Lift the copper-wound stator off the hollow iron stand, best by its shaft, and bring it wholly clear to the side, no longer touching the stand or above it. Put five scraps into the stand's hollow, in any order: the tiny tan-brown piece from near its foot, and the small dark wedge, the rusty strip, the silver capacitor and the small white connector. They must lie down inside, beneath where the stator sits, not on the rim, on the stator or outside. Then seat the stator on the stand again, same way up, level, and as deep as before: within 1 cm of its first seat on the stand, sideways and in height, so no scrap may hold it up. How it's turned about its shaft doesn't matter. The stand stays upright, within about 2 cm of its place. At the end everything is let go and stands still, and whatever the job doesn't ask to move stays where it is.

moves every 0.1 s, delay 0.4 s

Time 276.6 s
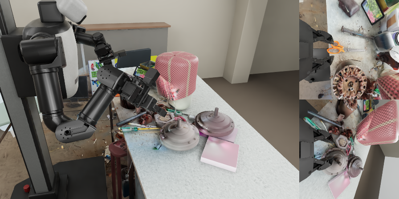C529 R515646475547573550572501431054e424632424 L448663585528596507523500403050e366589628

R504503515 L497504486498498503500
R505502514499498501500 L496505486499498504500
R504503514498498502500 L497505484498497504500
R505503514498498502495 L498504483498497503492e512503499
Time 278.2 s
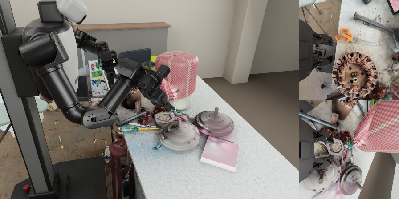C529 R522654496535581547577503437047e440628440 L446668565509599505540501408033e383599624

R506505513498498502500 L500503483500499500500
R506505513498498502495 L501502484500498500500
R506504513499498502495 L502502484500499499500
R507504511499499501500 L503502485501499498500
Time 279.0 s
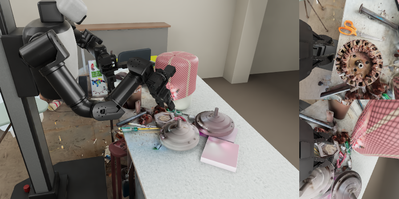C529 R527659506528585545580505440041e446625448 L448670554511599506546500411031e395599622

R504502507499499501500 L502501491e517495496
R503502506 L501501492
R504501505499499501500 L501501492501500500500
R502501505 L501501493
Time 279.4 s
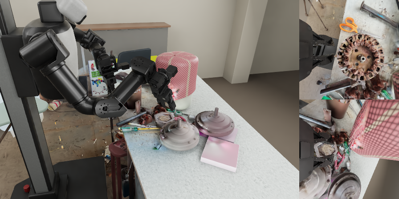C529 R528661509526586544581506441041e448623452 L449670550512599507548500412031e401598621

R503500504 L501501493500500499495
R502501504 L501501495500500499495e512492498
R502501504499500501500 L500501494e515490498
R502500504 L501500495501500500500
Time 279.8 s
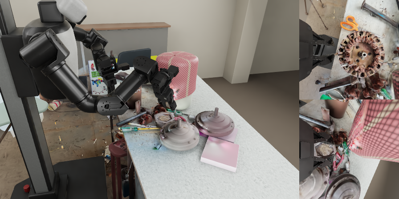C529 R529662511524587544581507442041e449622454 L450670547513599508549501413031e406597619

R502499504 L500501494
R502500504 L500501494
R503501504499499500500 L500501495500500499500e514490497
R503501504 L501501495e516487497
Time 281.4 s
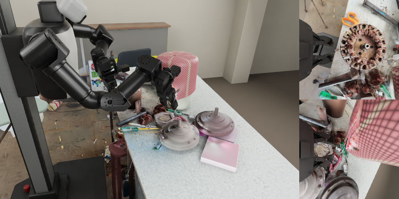C529 R531664515522588542582507443041e451619459 L451671542515598510551501414026e418590615

R503509506504505505500 L501504500500499500500
R505512507505507507495 L502509501
R505513508506508508495 L502512501500498500500e509492497
R506512506502508506500 L501514502e510491497
R505512505498506505500 L503514504501499500500
R504513506495504504500 L501513504
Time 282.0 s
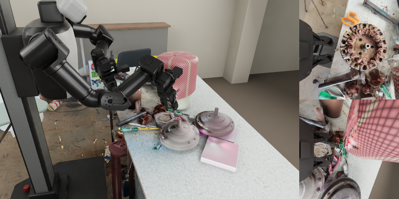C529 R532666517520587545579513440040e452618461 L452672542515598510551501414026e419590615

R504514505493503503500 L501510503500498500500
R504512504494502502500 L500508501e508493497
R504510503496501501500 L500506501e510490496
R503509503 L501504502
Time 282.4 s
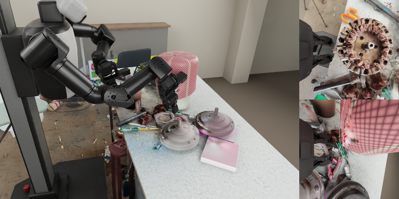C529 R534672520516588544571521432036e456614463 L453677542515598510553500415026e421589614

R502508503 L501504502
R501505501 L501503501
L500502501e503497499
L500502501
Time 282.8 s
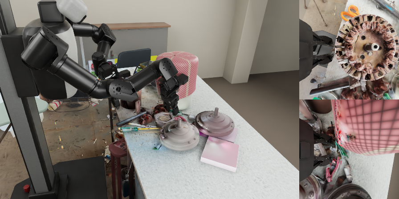C529 R535677522515592537568518429036e461608464 L453680543515598510554500416026e423587613

L499502502
L499502502
L499502502
L499502502
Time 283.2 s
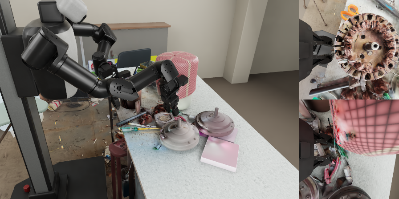C529 R535679523515592537568518429036e461607464 L453680542515598510554500416026e424587612

L499502502
L499502502
L499502502
L499502502
L499502502
L499502502
R500501501500500500495 L499501502
R500502501500500500495 L499500502
R500502500500500500465 L499501502500500500475
R500501501500500500467 L499501501500500500475e507492498
R500501500500500500477 L499501501500500501483e509490496
R500500500500500500481e505496494 L498501501501500501493
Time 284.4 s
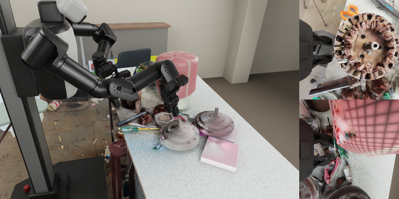C529 R535679523515592537569517429035e461607464 L453680542515598510554500416026e424587612

R499500500500500500481e505496494 L498501501501500500493
R500501498499500500481 L498501501500500500493
hold
hold
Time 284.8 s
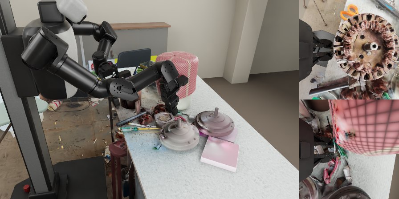C529 R535679523515592537569518429020e461607464 L454680543515598509554500416009e426584612

hold
hold
hold
hold
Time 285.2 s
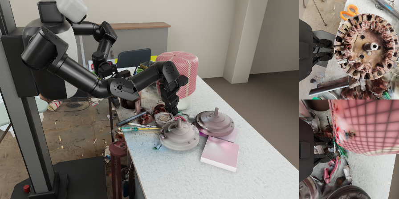C529 R535679523515592537569517429020e462606463 L454680543516598509554499416009e426584612

hold
hold
hold
hold
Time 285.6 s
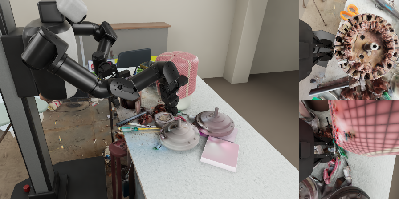C529 R535679523515592537569517429020e462606463 L454680543516598509554499416009e426584612

hold
R499490498501499500490 L499494501
R498480498503498499490 L499487501
R499468499505497497490 L500479504500501500493
R497463500506496497490 L500476507
R494463498506495496490 L495480519499504501493e483473520
R491466495505494495490 L489485528498507503493e471470527
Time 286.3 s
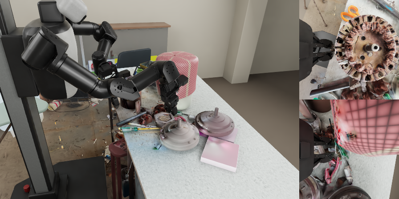C529 R535677522514592537569518430020e463606461 L452679543515598510554500416009e425583613

R477469484504489493490e502497442 L489487536498506503493
R464474478503485491490 L491487537498506503493
R446488484500484493490 L496486537499508501493
R435495494497484495490 L502485538499509499493
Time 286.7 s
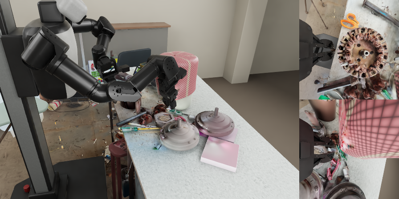C529 R531666522514588545573521435020e463607450 L449672548512599508549501413009e420577618

R432499503495485496490 L508484537500510497493
R433502508494486497490 L513483537501511495493
R433503512494486498490 L515483535501512495493
R435502512494487498490 L516483534500511495493
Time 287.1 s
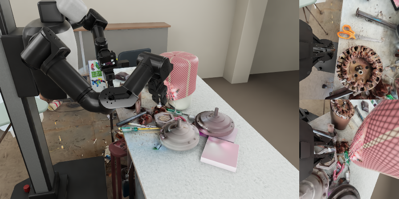C529 R514657515513586549586515451020e462607430 L445668562509600504537501407009e404568628

R445509512495489498490e504497508 L516486526500508495493e480500503
R454516514496491499490 L514488519500505496493
R471527512497495499490 L508493507499502498493
R481535516 L506495501
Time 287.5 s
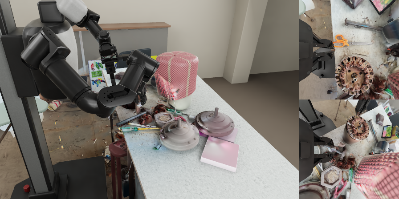C529 R489659518507589544594509466020e461605425 L447663575513599504521501402009e391565632

R488534513e497504500 L504497497
R489528511e503495497 L504497497
R499520502 L503497497
R499513501 L503497497
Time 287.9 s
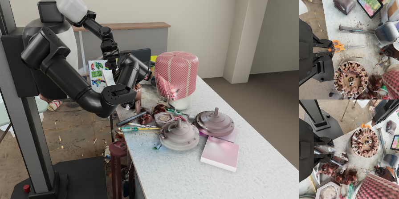C529 R472668523505592539597505476020e461607428 L451660584517599503512501401008e385565633

R501504502501499500514 L502498497
R499500502501499500510e504494498 L501499498
R499500501500500500508e504495498
R502497502
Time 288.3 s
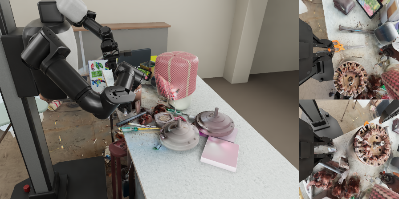C529 R469679526504592539597506477020e460608428 L451659583517598503512501401008e385565633

R502497503
R501497503
R500497503
R500498502
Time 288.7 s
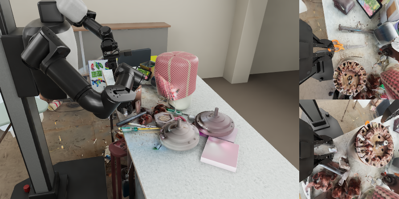C529 R468680525503592539597507477028e461607428 L451659583518598502512500401008e385564633

hold
hold
hold
R500488499
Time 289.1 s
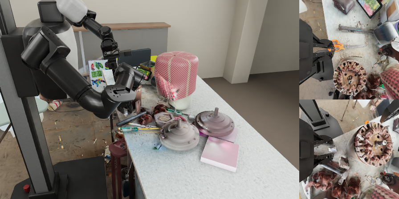C529 R469679526503592539597506477028e461607428 L451659583518598502512500401008e385564633

R500477497
R504466499502499499500
R505461499503498499500e515473492
R510453505510490497500e514467480
R516449508515482495500
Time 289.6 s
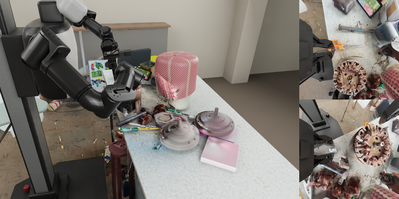C529 R468676526503592539597507477028e462606427 L452659583518598502512500401008e385564633

R516449513518480494500
R515450517520479494500
R509466516514485496500
R507482515508492499500
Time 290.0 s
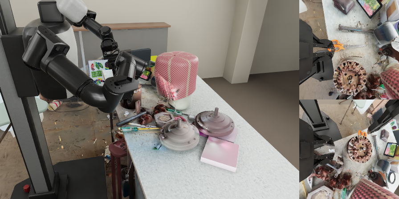C529 R469660528499587549599508488028e465597423 L452659583518598502512500401008e385564633

R502491534510493501500
R502496548511494502500
R495510543507496503500
R495519534503498502500e499524528
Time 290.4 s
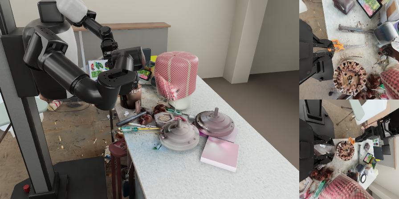C529 R474642535490574567599501514028e465589414 L452659583518598502512500401008e385564633

R495523523e497522522
R493520518
R496516511
R496513508
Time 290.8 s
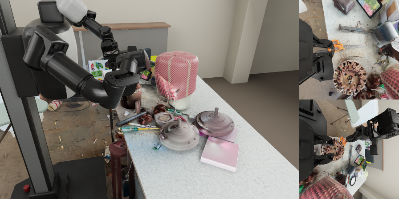C529 R475641552485564575598499521028e467593423 L452659583518598502512500401008e385564633

R499508504
R499505501
R500503499
R499503499
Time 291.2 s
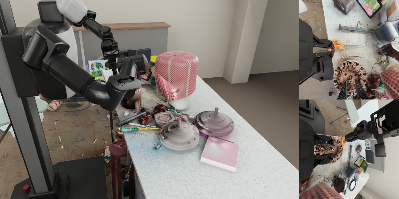C529 R474647559483564575598500521028e467599429 L452659583518598502512500401008e385564633

R499503499
R500502499
hold
hold
R500500500500500500472
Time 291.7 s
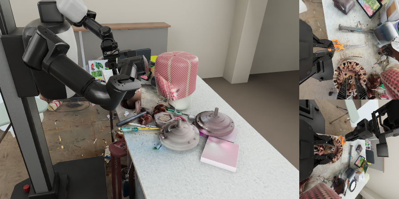C529 R473648560483564575598501521028e466600430 L452659583518598502512500401008e385564633

R500500500500500500472
R500500500500500500480
R499500499500500500489
R499500499500500500489
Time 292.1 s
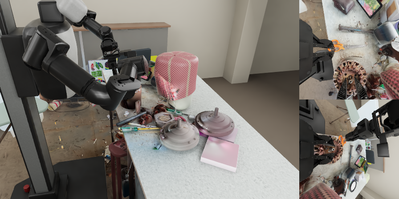C529 R473649560483564575598501521024e466600430 L452659583518598502512500401008e385564633

R499500500500500500489
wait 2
R500494500
R500488500
R500478501
R501468503
R503450506503499498490
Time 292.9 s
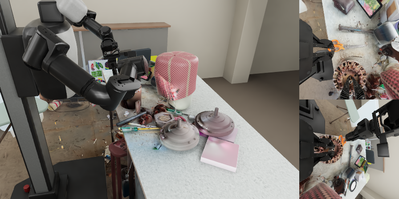C529 R473649559484564575598500521013e466599430 L452659583518598502512500401008e385564633

R503437506504499498490
R510443496505499497490e505488494
R514456484505499497490e499491482
R520477461503501499490
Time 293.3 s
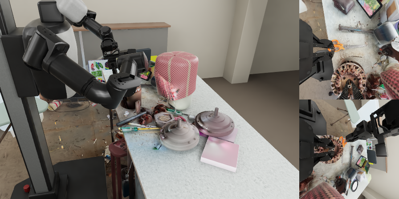C529 R472645557483567572598503520012e468597430 L451659583518598502512500401008e385564633

R523486447503501499490
R526489440503501498490
R526489440503500498490
R525489440502500498490e471489453
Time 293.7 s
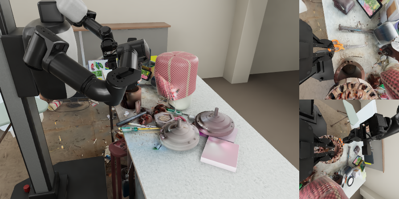C529 R475630550482566573598503522012e468592425 L451659583518598502512500401008e385564633

R525490439502500498490e468490458
R525490441503500498490
R525491442502501498490
R521493455
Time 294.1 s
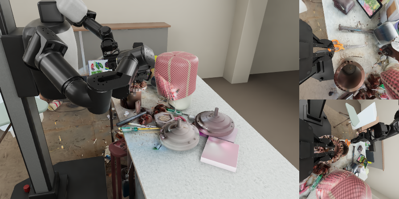C529 R483630525482565574598503521012e459587403 L451659583518598502512500401008e385564633

R515492470
R508490489502499498490
R505491499502499498490
R503490504502499498490
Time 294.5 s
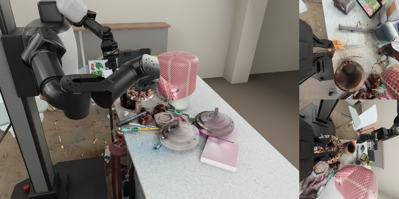C529 R491629500482565574598503521012e448582389 L451659583518598502512500401008e385564633

R502490504502499498490
R503490504502499498490
R503490504502499498490
R502492504 L503492497
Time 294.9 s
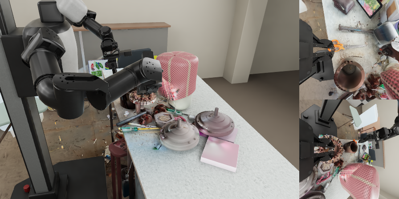C529 R493630494483565574598503520012e445579386 L451659583518598502512500401008e385564633

R502494502 L505485494
R500496502 L512473488
R500498501 L517467482
L527472472
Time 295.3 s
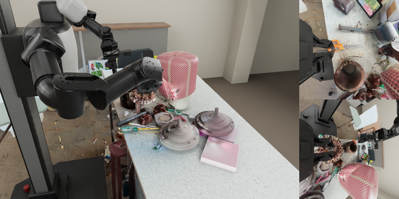C529 R494628495483565574598502521012e445579386 L451659583517598502512500401008e385564633

L532482465
L533494461
L534502460e553503479
L527516469e543512481
